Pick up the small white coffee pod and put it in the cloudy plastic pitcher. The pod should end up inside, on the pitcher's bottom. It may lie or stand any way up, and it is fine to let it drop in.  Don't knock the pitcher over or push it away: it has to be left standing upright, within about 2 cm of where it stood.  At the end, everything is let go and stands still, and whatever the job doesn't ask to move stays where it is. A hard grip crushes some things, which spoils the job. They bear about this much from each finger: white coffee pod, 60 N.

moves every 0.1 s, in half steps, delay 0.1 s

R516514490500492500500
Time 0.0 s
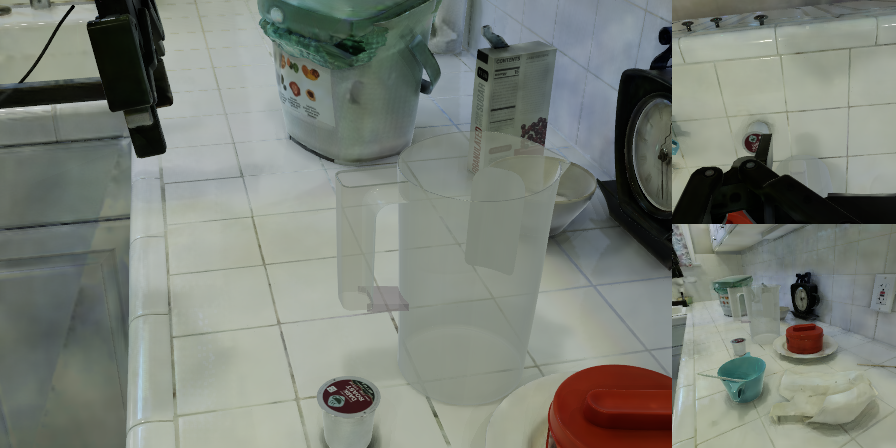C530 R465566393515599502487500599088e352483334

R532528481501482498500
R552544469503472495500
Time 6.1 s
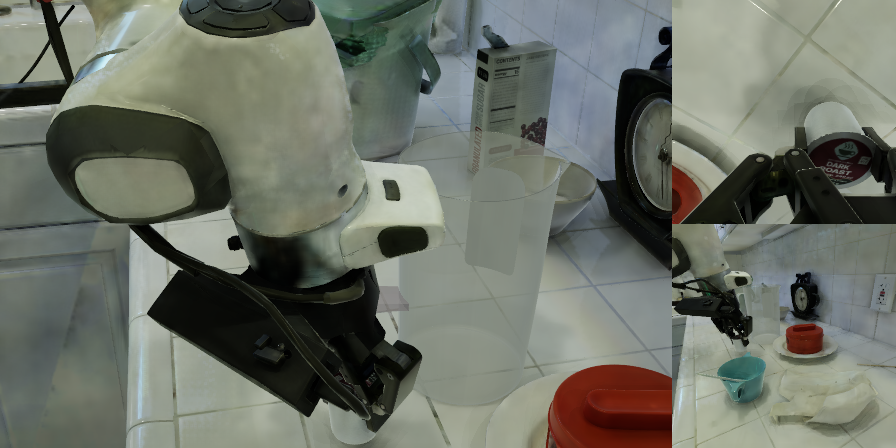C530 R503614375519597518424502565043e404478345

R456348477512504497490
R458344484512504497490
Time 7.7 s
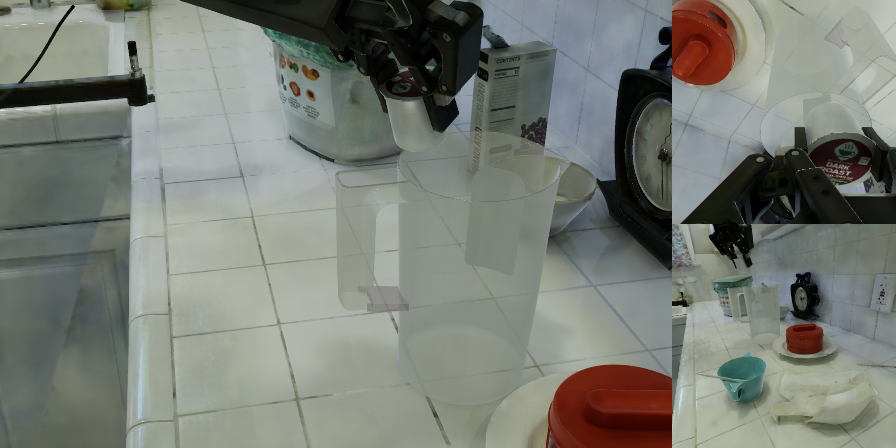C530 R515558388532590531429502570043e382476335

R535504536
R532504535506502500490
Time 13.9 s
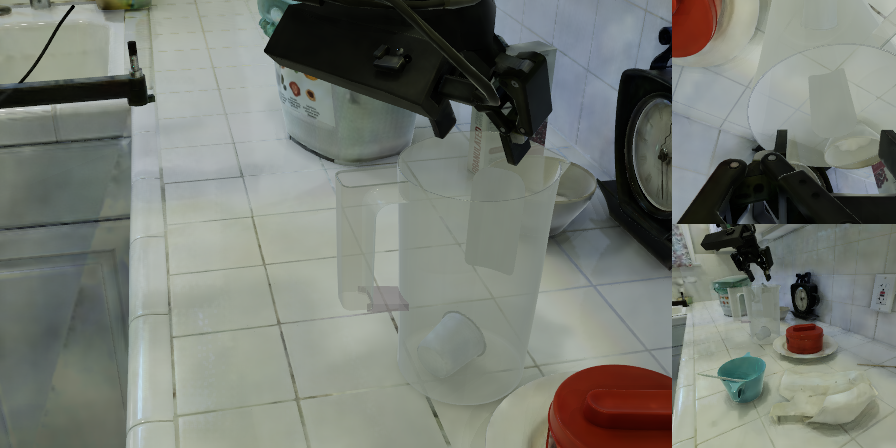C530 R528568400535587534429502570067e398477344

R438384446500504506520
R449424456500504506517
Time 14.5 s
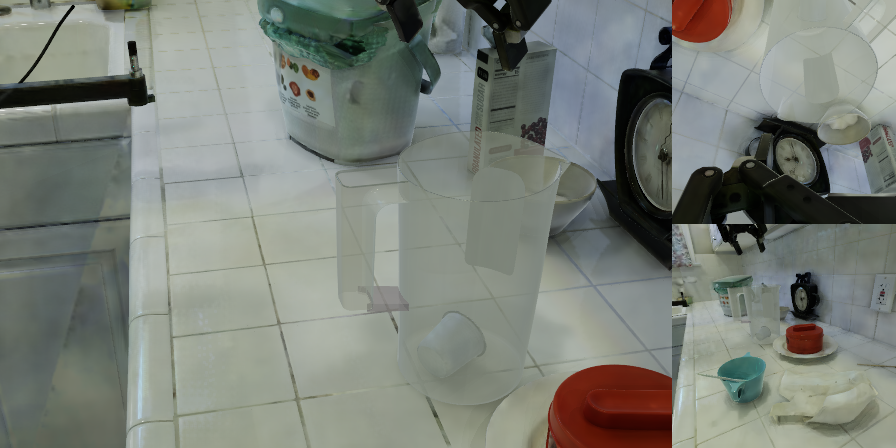C530 R522550395535587535428501569088e387476338

R479508483498506507500
R481504484499504504500
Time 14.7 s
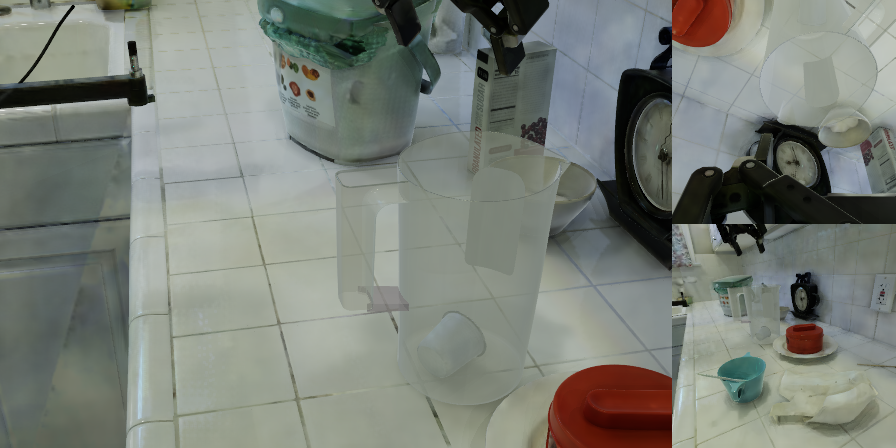C530 R522551395534588534428501570088e387476338

R484500488
R487496491
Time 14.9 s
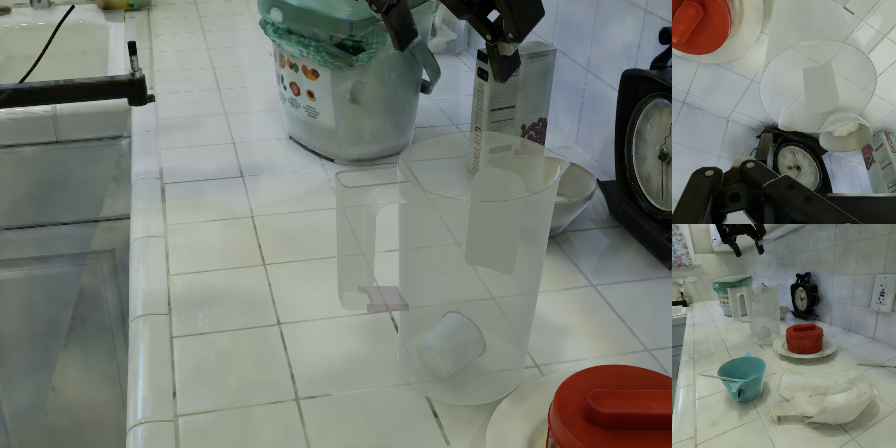C530 R521552394533588533429500571088e387476337

R491496496
R496496499
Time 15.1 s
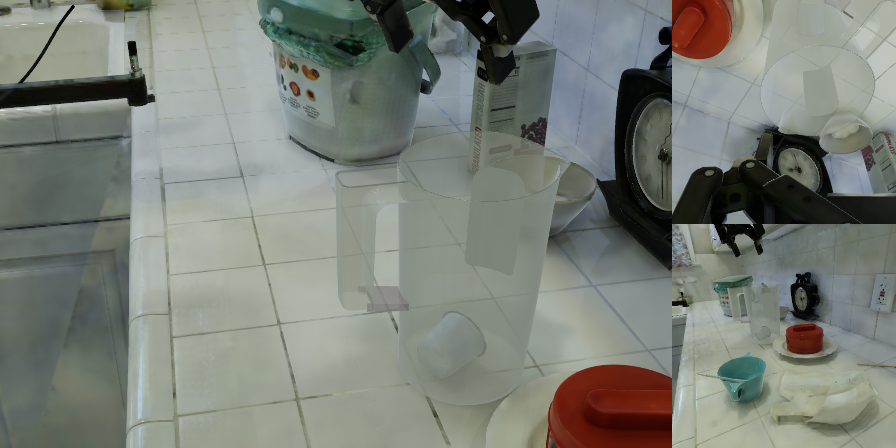C530 R520551393533588533430500571088e386476337

hold
hold
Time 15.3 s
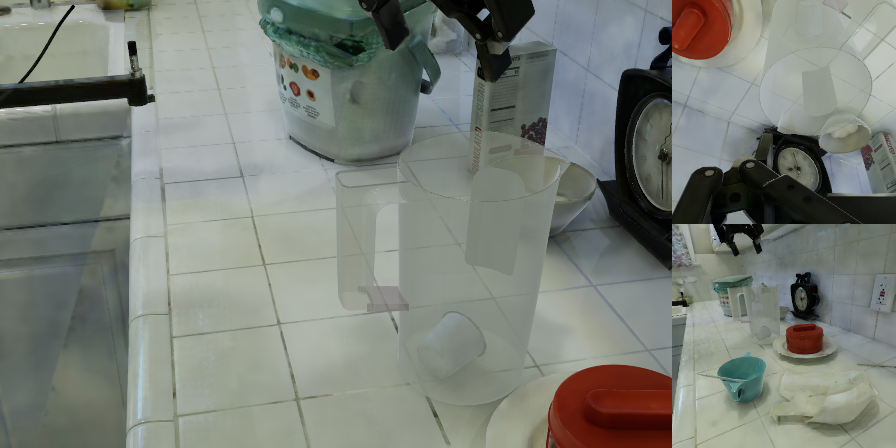C530 R519551393533588533430500571088e385476337

R503502503
R503502503
R505502503
R505502503
R505502503
R505502503
R505502503
R505502503
R505502503
R505500503
R505500503
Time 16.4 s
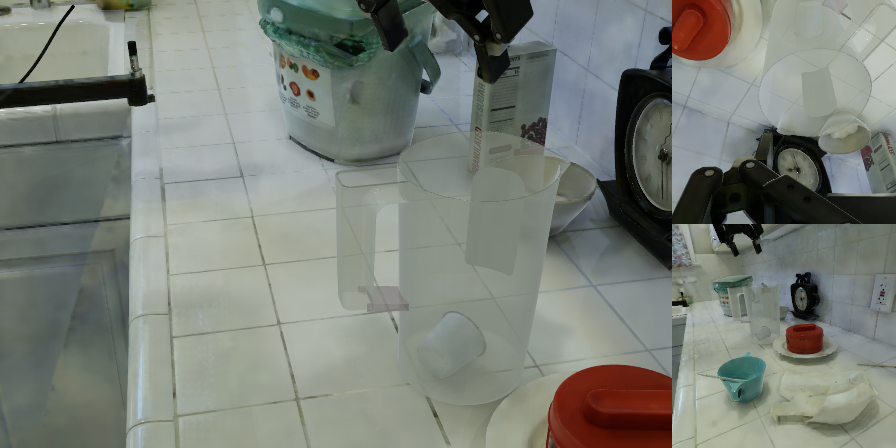C530 R519551393533588533430500571088e385476337

R505498503
R505496503
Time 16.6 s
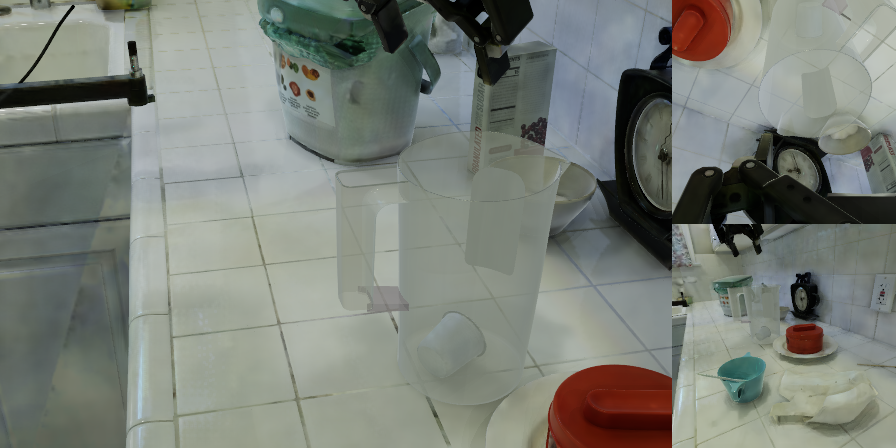C530 R519552393533588533430500571088e385476337

R505496503
R502496501
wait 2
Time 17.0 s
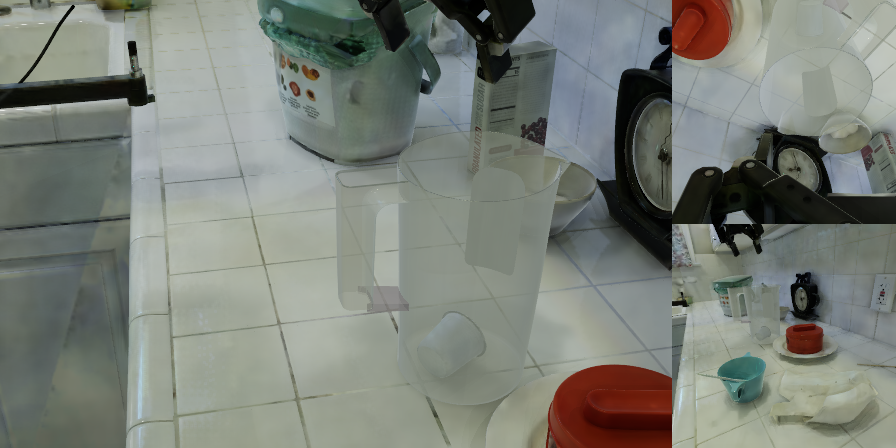C530 R519551393533588533430500571088e385476337

hold
hold
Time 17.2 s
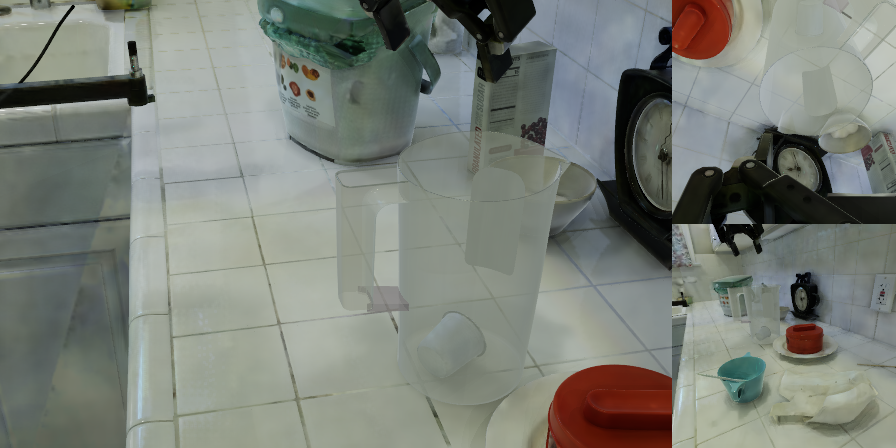C530 R519551393533588533430500571088e385476337

hold
hold
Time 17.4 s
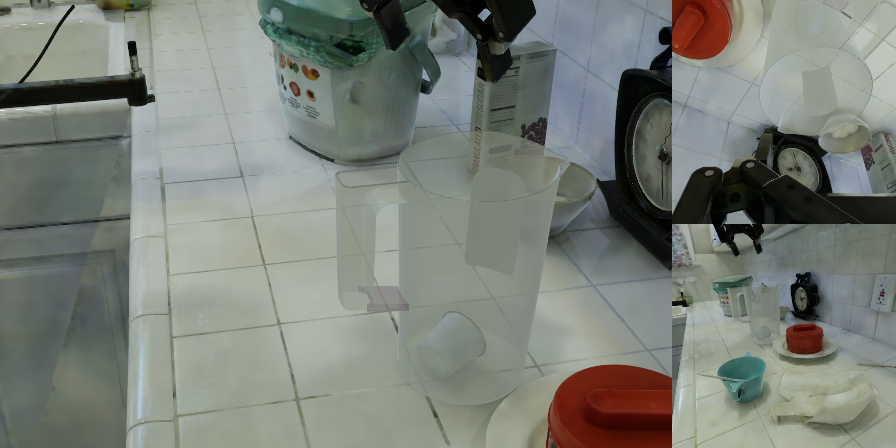C530 R519551393533588533430500571088e385476337

hold
hold
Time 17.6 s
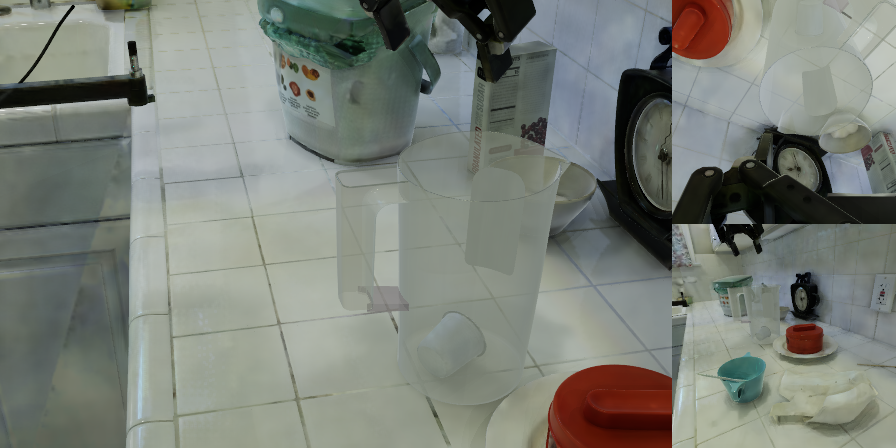C530 R519551393533588533430500571088e385476337

hold
hold
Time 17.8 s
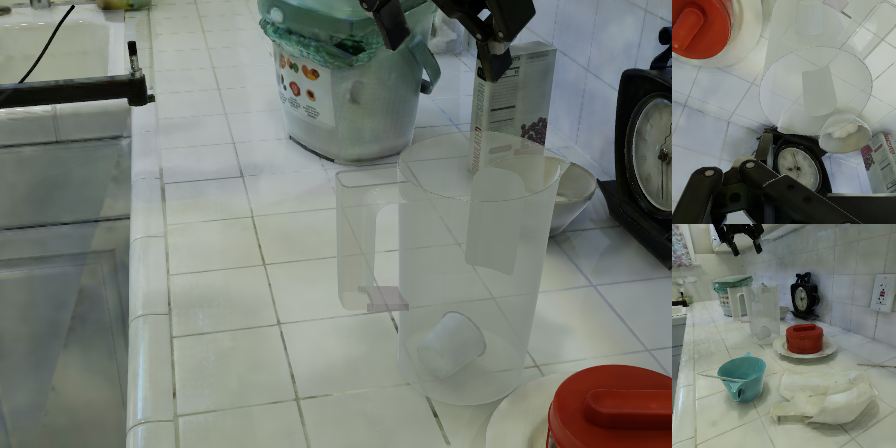C530 R519551393533588533430500571088e385476337

hold
hold
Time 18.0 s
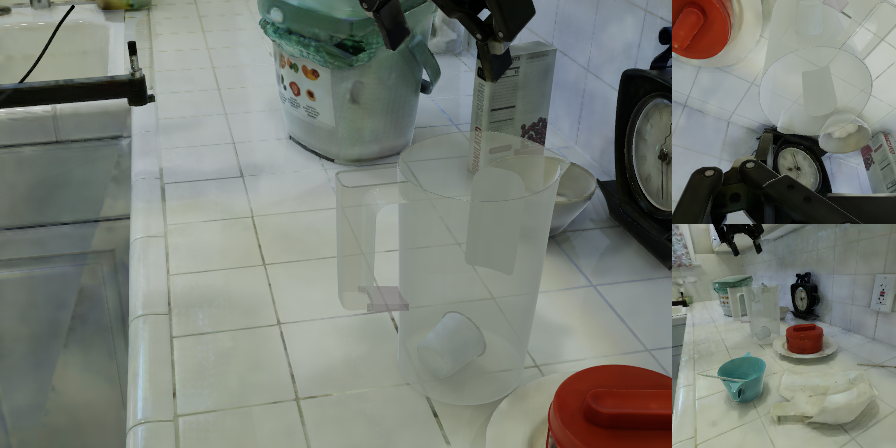C530 R519551393533588533430500571088e385476337

done
